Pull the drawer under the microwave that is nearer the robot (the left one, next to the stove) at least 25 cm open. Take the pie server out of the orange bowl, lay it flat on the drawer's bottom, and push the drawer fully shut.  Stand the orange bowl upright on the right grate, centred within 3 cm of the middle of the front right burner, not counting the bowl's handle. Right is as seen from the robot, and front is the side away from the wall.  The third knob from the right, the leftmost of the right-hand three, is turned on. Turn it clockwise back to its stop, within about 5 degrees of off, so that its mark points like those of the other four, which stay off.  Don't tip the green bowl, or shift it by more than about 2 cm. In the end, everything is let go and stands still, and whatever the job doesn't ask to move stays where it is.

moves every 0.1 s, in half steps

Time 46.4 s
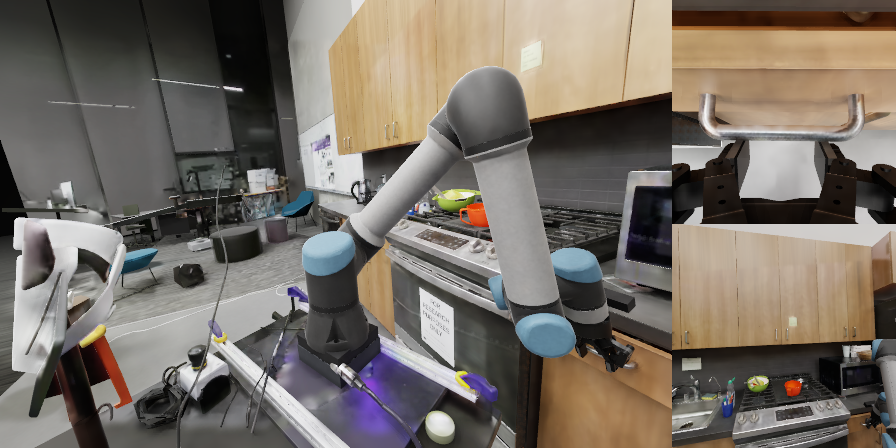C513 R639629382539591514535500406045

R523502510
R519502509
R517500507
R515500507
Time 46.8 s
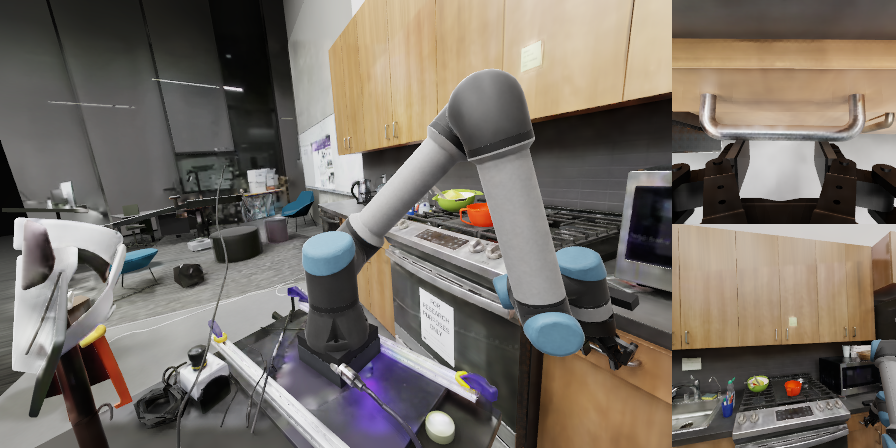C513 R642629383539591515535500406045

R515502507
R513502506
R513502506
R511502506
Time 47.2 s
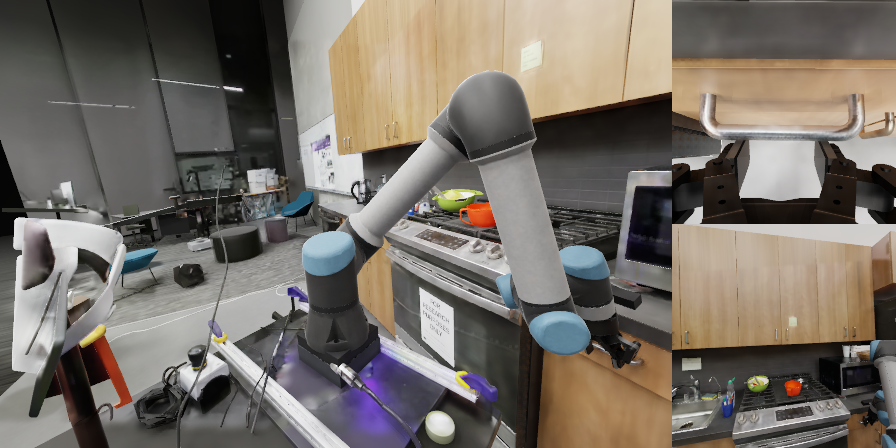C513 R644629384539591515535500406045

R509502506
R510502504
R506502503
R508502503
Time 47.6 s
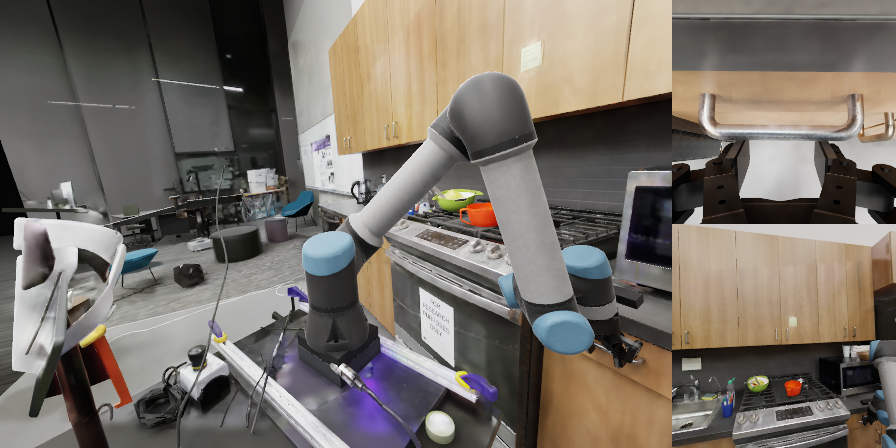C513 R646629384539591515535500406045

R505502505
R505502505
R506502503
R506502503
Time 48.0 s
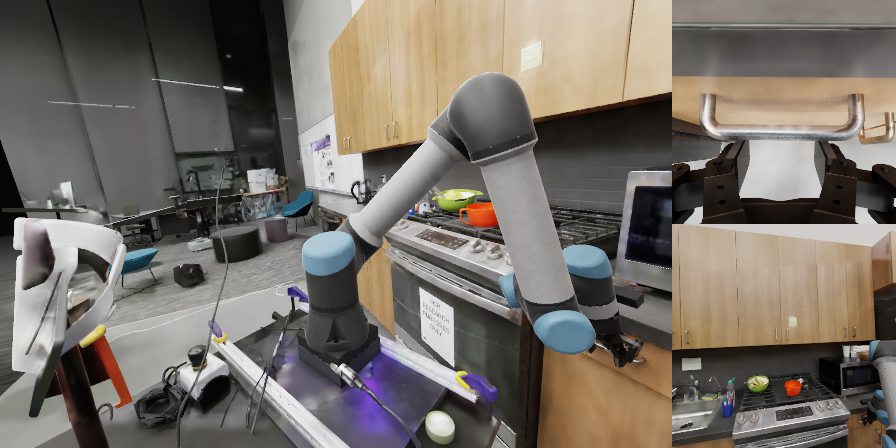C513 R646629385539591515535500406045

R506502503
R505502505
R505502505
R505502505
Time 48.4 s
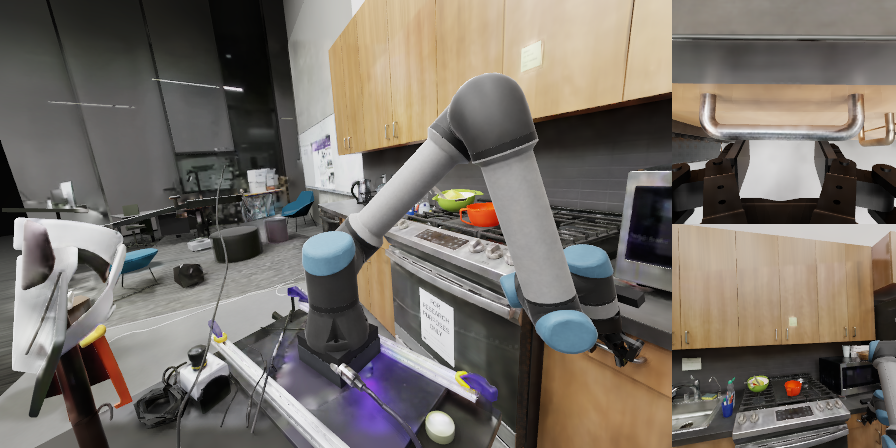C513 R647629385539591514535500406045

R506502503
R506502503
R506502503
R504502503
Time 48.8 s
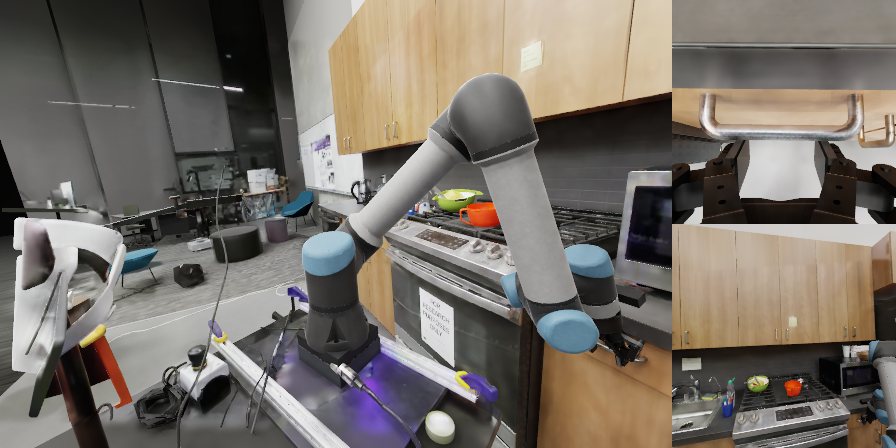C513 R648629385539591515535500406045

R504502503
R504502503
R504502503
R504502503
R504500503
R506500503
R504500503
R504500503
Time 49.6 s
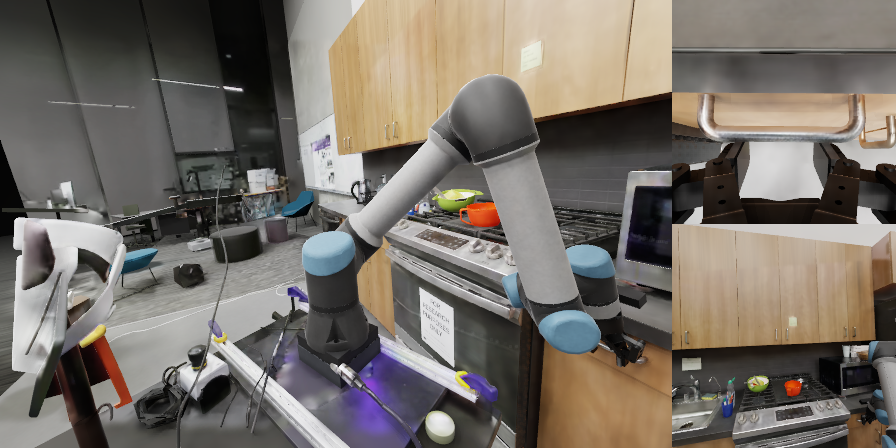C513 R648630385539591514535500406045

R504498503
R504498503
R504498503
R504498503
R504498503
R504498503
R498498502
R490496498
R481482495
R473468489
R466426494
